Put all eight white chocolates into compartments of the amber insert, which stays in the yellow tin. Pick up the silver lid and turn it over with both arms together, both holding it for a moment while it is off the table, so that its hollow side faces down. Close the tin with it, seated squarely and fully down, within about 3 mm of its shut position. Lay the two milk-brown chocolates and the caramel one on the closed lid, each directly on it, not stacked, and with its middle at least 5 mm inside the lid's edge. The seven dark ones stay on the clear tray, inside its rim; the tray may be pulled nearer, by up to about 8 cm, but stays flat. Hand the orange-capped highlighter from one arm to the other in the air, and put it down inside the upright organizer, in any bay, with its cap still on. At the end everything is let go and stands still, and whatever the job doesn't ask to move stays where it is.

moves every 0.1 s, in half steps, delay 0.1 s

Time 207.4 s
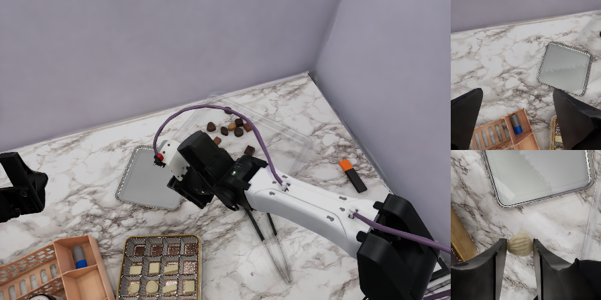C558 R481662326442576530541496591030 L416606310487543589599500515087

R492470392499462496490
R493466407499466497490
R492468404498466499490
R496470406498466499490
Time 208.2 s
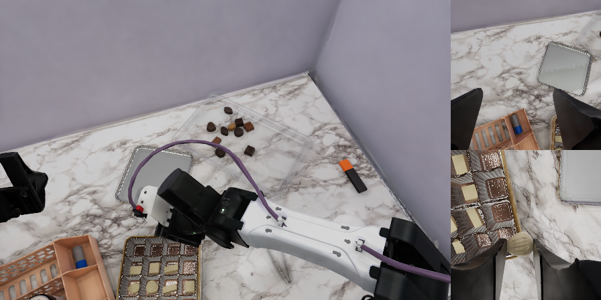C558 R476664301440579513516496599030 L416606310487543589599500515087

R506474424498470499490
R506474426498472499490
R506474437498474499490
R510480453498480499490
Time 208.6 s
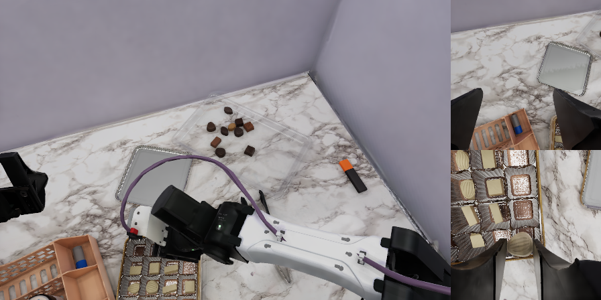C558 R476665293441581507507496600030 L416606310487543589599500515087

R510484463496484499490
R512490470497486497490
R510492470497486497490
R510496470495486496490
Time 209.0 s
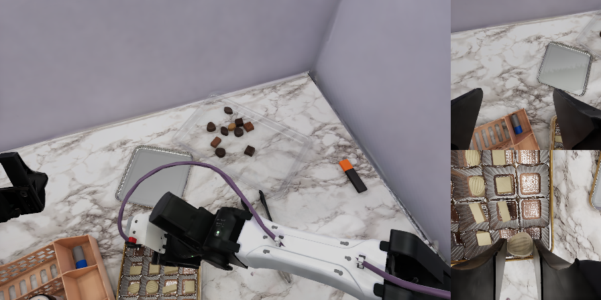C558 R476665290442581505504497600030 L416606310487543589599500515087

R510500470495486496490
R512506470494486494490
R511504472496488494490
R509502473495488496490
